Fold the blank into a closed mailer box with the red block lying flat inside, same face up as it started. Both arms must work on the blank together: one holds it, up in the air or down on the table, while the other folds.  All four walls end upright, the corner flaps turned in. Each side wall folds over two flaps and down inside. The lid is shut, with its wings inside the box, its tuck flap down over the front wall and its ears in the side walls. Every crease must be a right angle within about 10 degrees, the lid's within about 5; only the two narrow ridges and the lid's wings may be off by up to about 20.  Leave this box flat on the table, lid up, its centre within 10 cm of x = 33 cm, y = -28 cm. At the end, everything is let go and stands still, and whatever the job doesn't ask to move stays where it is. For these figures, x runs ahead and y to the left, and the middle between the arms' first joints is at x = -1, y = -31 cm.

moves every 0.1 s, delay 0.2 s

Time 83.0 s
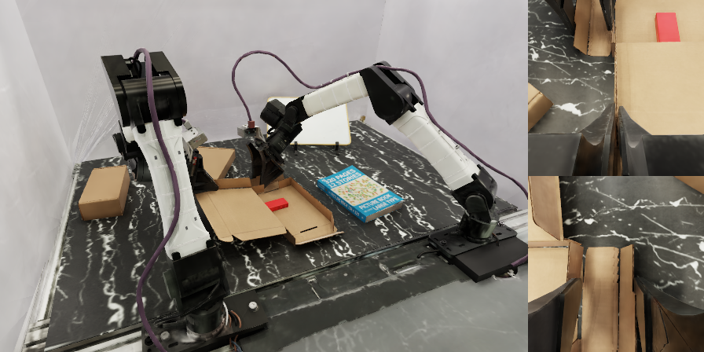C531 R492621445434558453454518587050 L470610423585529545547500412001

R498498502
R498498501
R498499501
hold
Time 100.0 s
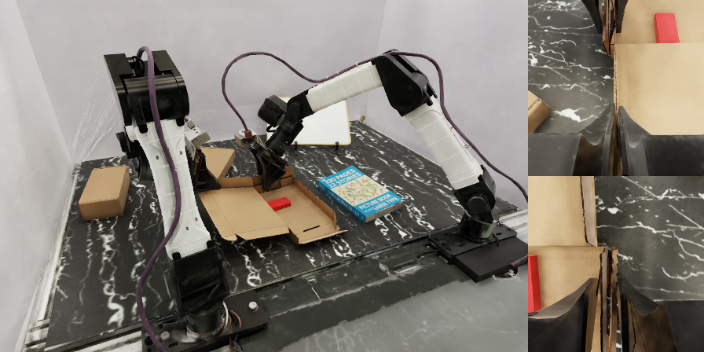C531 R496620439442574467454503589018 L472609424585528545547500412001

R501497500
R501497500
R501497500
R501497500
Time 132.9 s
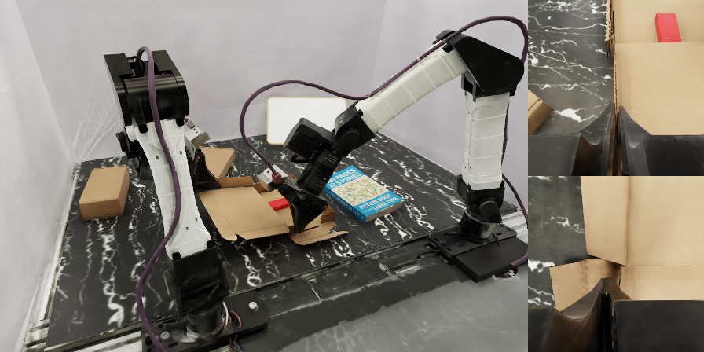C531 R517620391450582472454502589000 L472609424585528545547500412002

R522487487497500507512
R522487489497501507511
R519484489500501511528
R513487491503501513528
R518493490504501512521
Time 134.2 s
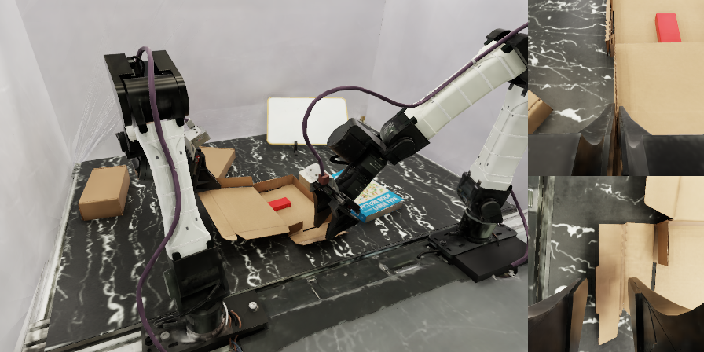C531 R530617386437573475452488587039 L472609424585528545547500412002

R500497501504502507500
R499497501503502505500
R500497501503502504500
R501498500502502503500
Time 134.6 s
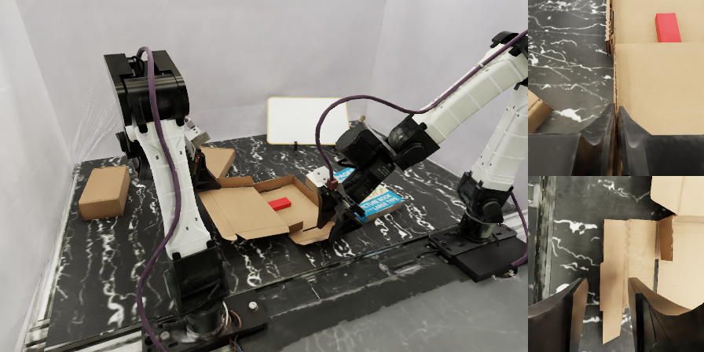C531 R531617385433571478453482586039 L472609424585528545547500412002

R502499500502502503500
R502499499502501502500
hold
hold
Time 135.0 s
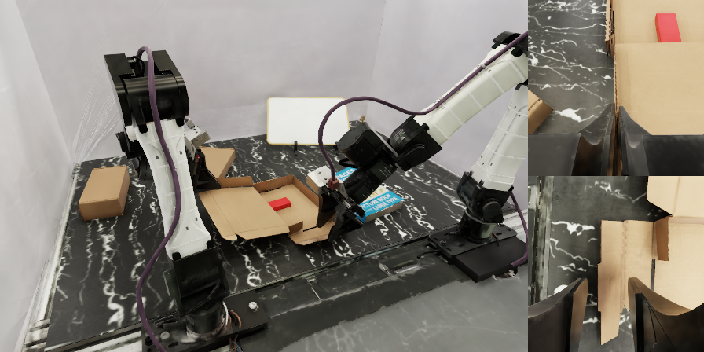C531 R531617385432570480454480586039 L472609424585528545547500412002

hold
hold
hold
hold
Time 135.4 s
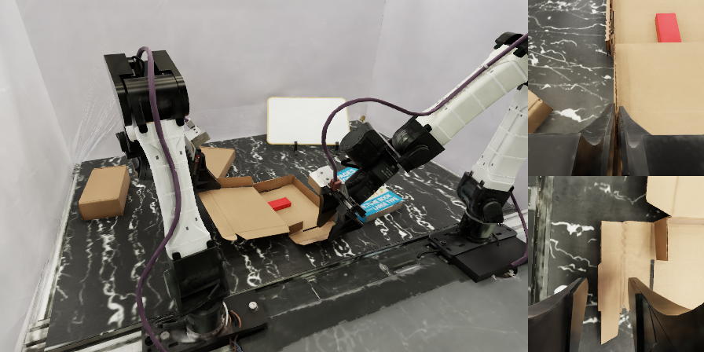C531 R531616385431569481454478586039 L472609424585528545547500412002

R499507501500501498500
R498513502501501496500
R497517505501501496500
R496520506501500497500
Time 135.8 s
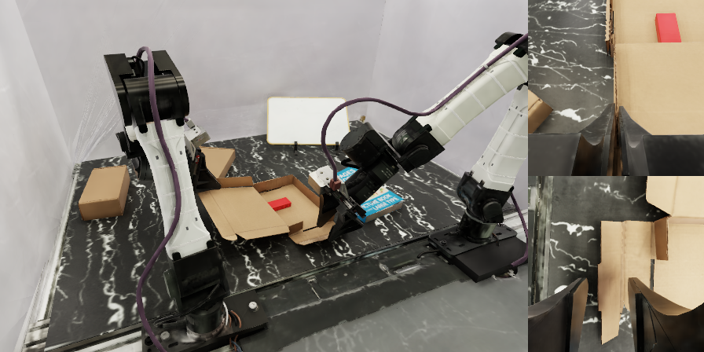C531 R531616385431570481455478586039 L472609424585528545547500412002

R495513505
R494507507
R495505509
R496503510500500499488
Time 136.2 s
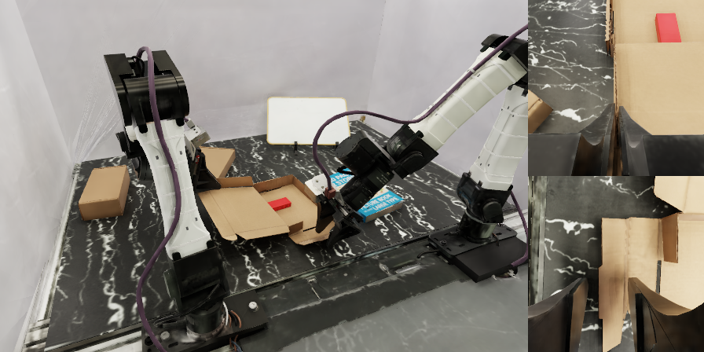C531 R531621386433572481454480587039 L472609424585528545547500412002

R497503511499500498488
R496500509496499497482
R496498508494498496490
R495498506490498494484
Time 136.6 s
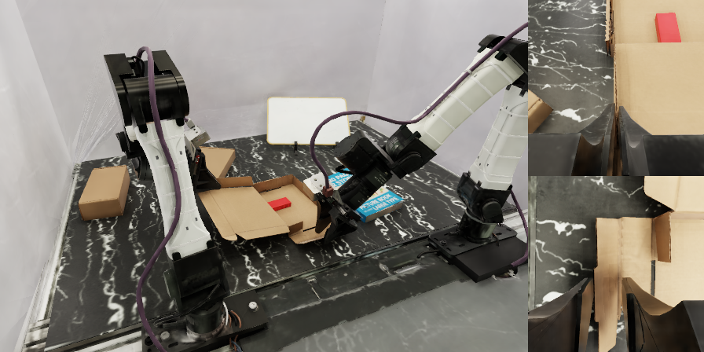C531 R530621387432571482456480588027 L472609424585528545547500412002

R495498505487497492490
R497501502486497491483
R499503500485496491489
R501503498489497493494
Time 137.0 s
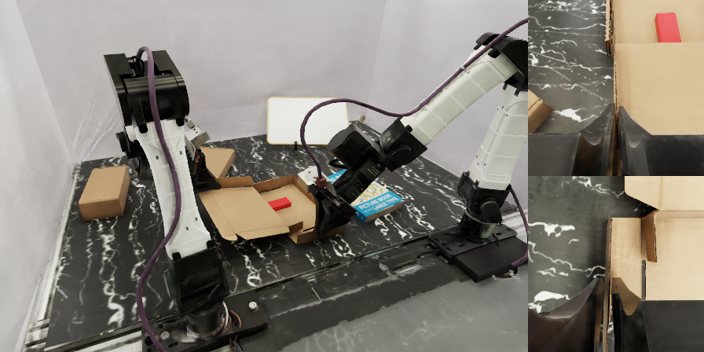C531 R529620390434572477456489589009 L472609424585528545547500412002

R499502502494498496500
R499501502497499497500
R499500502498499497500
R499500502498499497499
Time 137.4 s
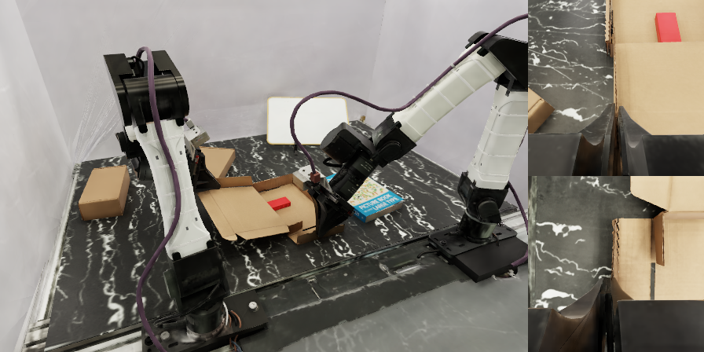C531 R529621389438573469454499589001 L471609424585528545547500412001

R499500502498499498499
R499501502
R499500502
hold
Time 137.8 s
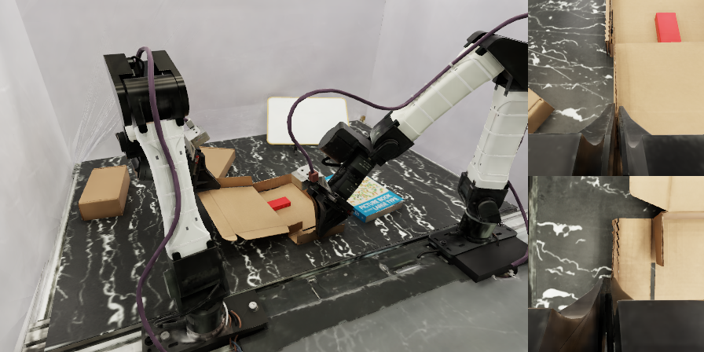C531 R529621389440573468454501589001 L471609424585528545547500412001

hold
hold
hold
hold
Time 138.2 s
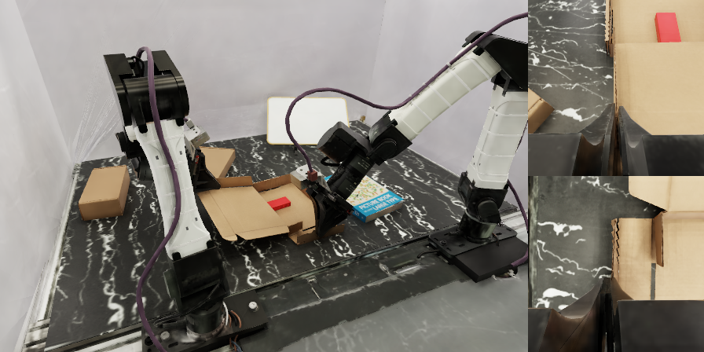C531 R529621389441573467454502589001 L471609424585528545547500412001

hold
hold
R499495502
R499490502
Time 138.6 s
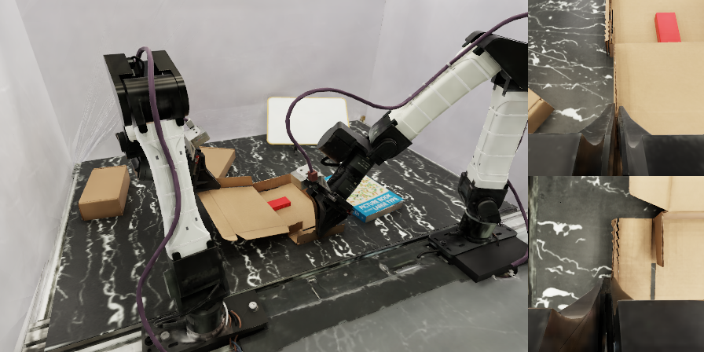C531 R529621389441573467454502589001 L471609424585528545547500412001

R498485504
R496481505
R495479508
R493477510
R492479513501501503499
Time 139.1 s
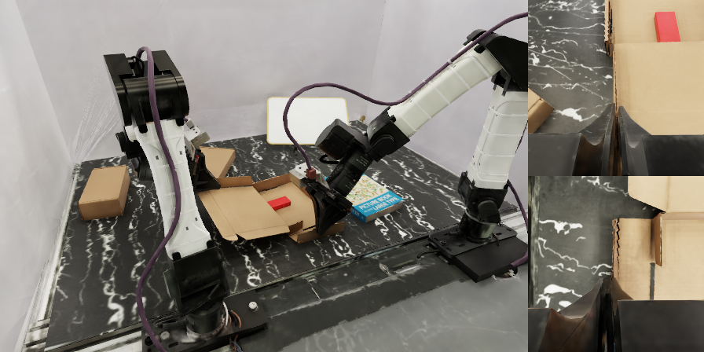C531 R529619390442574466453504588001 L471609424585528545547500412001

R491480514502501503499
R491483515503501503499
R491486515503501504499
R491490513503501504499
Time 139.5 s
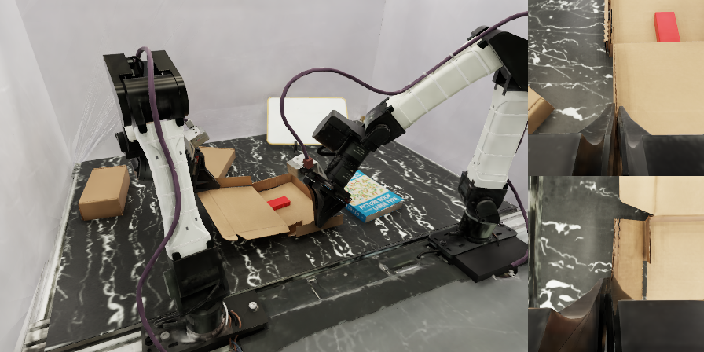C531 R528615392443574464453506588001 L471609424585528545547500412001

R491492513503501503499
R491494513504501503499
R492496512503501502499
R493499509502501501499
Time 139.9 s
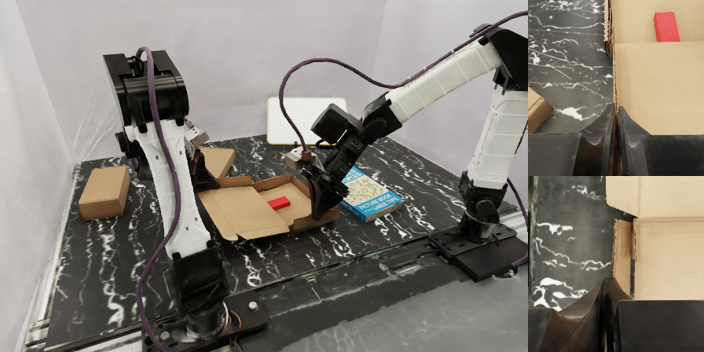C531 R526612394442573465453505588001 L471609424585528545547500412001

R495500505
R497501503
R499502500
R499502499
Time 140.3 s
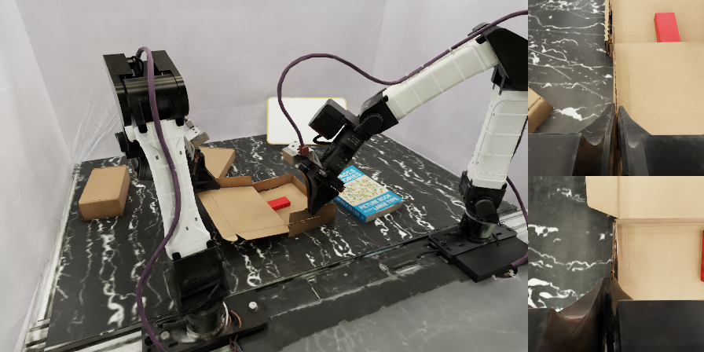C531 R525611397441573467453502588001 L471609424585528545547500412001

R500502499
hold
hold
hold
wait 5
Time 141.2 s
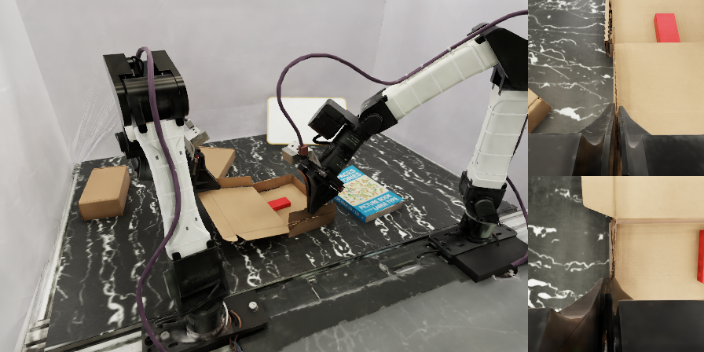C531 R524611398440573467453502588001 L471609424585528545547499412001

hold
hold
hold
hold
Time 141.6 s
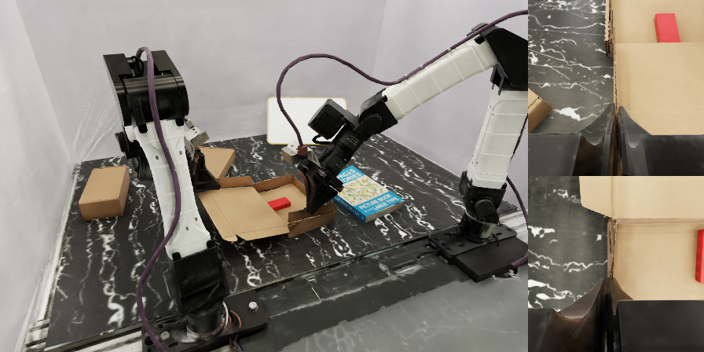C531 R524611398440573467454501589001 L471609424585528545547499412001

hold
hold
R502499499
R502499499
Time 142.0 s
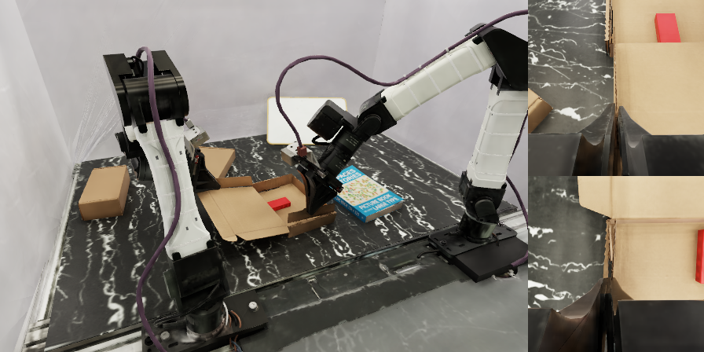C531 R524612398440573467454502589001 L471609424585528545547499412001

R502499499500500500515
R502499499500500500515
R501499499500500500513
hold
